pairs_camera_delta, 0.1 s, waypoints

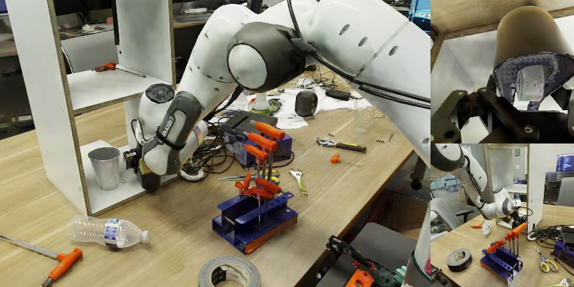R -212 73 1138, -24 56 79, -88 22 -42, 60. Camera 634, 0 -89 -45

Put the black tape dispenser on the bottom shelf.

position x=+2 y=+0 z=-3 rotation rx=-0.1 ry=+0.3 rz=+0.0 grip=-41
